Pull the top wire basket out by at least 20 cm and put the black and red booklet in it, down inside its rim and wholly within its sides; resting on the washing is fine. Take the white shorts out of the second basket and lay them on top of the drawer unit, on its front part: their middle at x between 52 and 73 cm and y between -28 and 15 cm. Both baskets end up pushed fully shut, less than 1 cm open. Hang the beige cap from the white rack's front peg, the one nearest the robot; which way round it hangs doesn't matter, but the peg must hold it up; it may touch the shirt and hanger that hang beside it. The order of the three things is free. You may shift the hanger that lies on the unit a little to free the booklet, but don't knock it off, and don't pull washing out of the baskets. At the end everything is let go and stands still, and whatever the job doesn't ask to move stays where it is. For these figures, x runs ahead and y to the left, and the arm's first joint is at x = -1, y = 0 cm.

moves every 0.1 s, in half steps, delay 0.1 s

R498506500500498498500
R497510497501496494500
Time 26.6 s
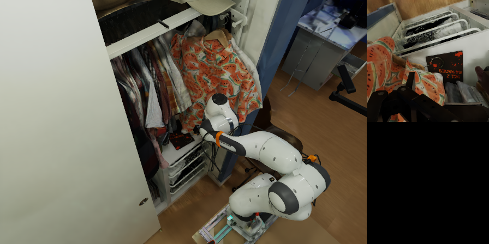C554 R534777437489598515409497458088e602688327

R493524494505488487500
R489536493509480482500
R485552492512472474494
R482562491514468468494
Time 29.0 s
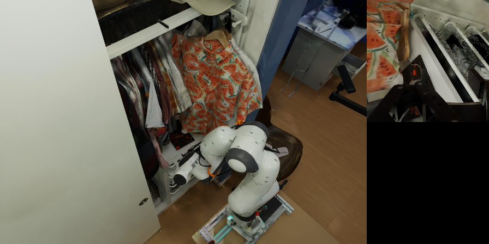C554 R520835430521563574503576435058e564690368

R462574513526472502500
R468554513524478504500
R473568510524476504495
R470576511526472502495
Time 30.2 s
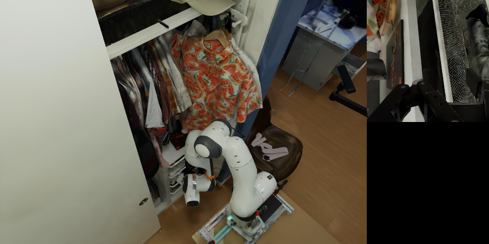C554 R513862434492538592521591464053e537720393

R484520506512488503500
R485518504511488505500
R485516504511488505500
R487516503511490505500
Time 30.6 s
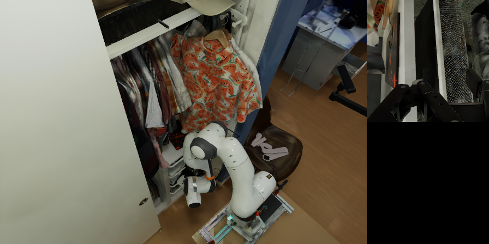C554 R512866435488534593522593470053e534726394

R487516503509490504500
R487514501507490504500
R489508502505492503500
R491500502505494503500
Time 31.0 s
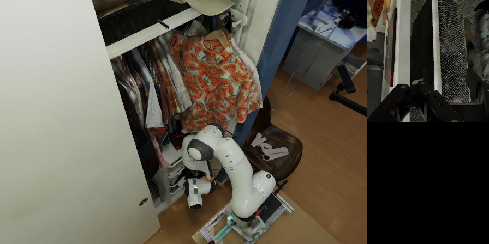C554 R511869435485531594523593473053e531730395

R491496502505496503500
R492494500505496505500
R492494500503496505500
R494496499
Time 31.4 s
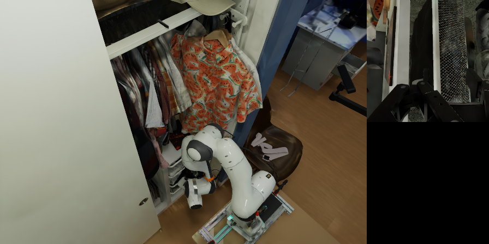C554 R511869435484530594523594474053e530731395

R496498499
hold
hold
hold
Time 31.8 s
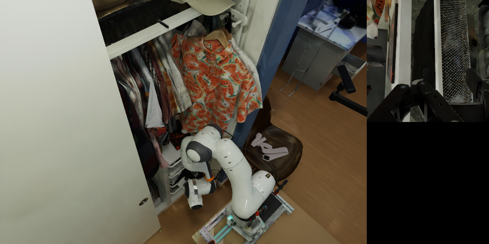C554 R510869435482529594522594475053e529731394

hold
R491506512
R480514524
R468520538
R462528544
R460536546
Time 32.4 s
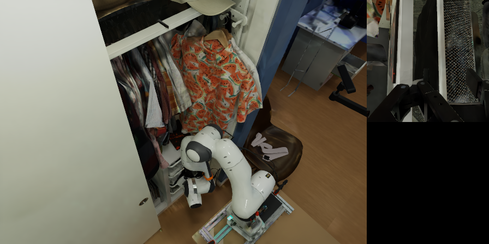C554 R507869438481527594520595477053e529732394

R458538545497502495500
R470530532498500493500
R481524520498500493500
R492524508496500493500
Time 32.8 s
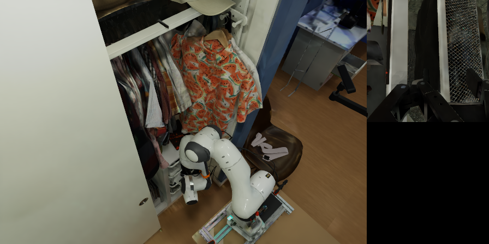C554 R502872444481526595519595477053e529736396

R497528503494500492500
R497532503494500490500
R497534505494500490500
R495528505496500493500
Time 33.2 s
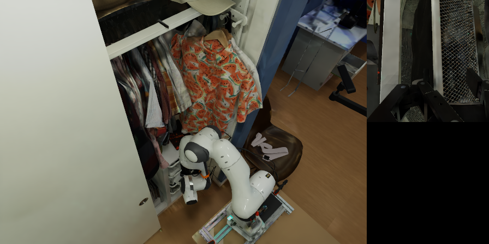C554 R502875444481528594520595476053e528738396

R495522505496500493500
R499518498494500490500
R504516493491500487500
R518514478484502482500
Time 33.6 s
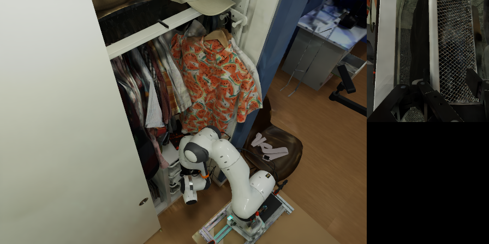C554 R502876445481527594521595476053e528738397

R529512464475502475500
R546508445466504469500
R563504427458506463500
R577502410456506462500
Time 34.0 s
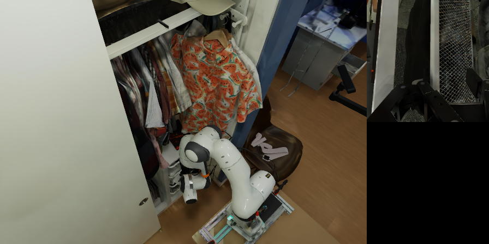C554 R503876443484534593528592472053e529735396

R588500400456506462500
R571498418466506471500
R571498418471504474500
R573498419473504475500
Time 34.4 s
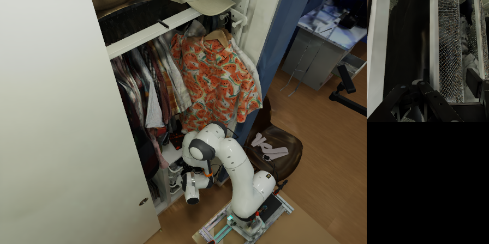C554 R512876433491550586540581458053e533726394

R565498427477506478500
R571498420475506477500
R576496416473506475500
R568496422475506477500
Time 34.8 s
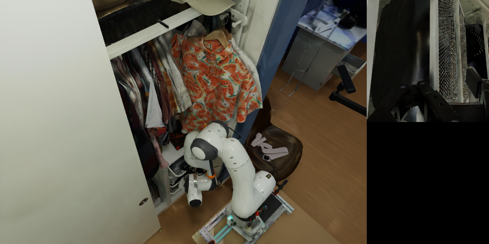C554 R519876425496556583546575452053e535722392

R574496417473506477500
R577496414473506475500
R568496422475504477500
R571496418475504477500
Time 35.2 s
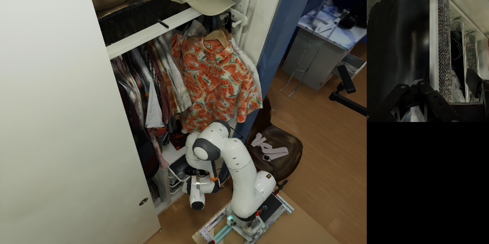C554 R528876416502563578552566446053e536718390

R576496416473504477500
R568494422475506477500
R571494418473506477500
R574492415473506475500
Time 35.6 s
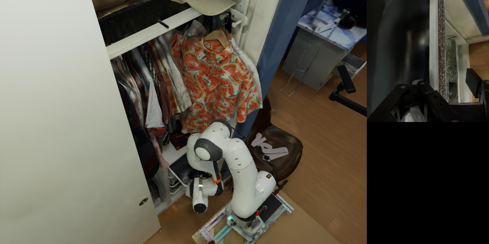C554 R536876407508568573557557441053e537716389

R565492425476506480500
R549490444481504485500
R532490462486504490500
R518476476489504493500
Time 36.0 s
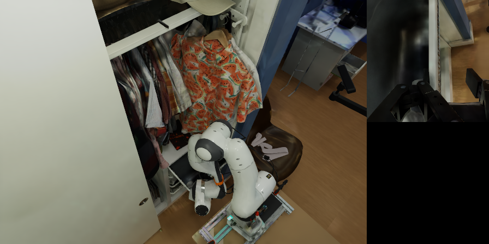C554 R543876399514572568560548436053e538715388

R512462482491504494500
R510424486491504494500
R507386489493502494500
R496364507496498501500
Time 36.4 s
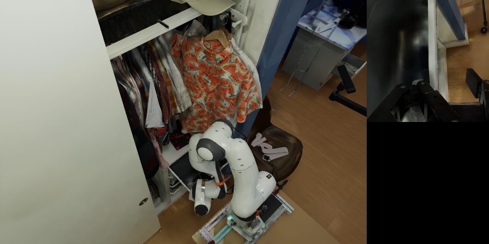C554 R544874397517574565560545434053e541711386

R488354526499496506500
R477382552499492512506
R471416569501492515506
R469450569499492514506
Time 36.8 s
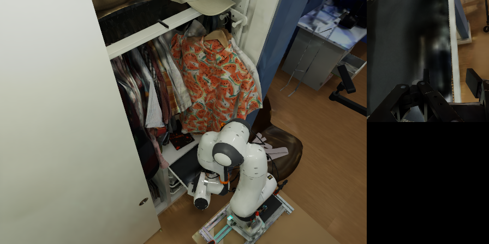C554 R540859401513575565559547435056e554697375

R466476572497490514507
R460490573495490513507
R454494571494492515506
R447494574494492517507
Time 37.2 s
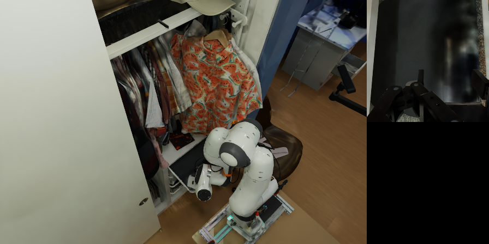C554 R535854412503575567559552439066e561693373

R443496575493492519506
R446500569494494517507
R446504571494494517507
R443506575491492518507
